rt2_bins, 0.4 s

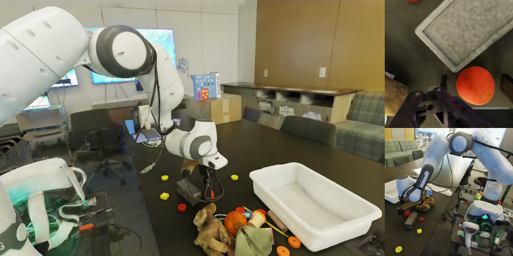R 598 193 14, 1 0 -100, 50 87 0, 67. Camera 262 -432 552, 39 87 -30, 91 -42 -6

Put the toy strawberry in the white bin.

0 128 128 128 128 128 128 49
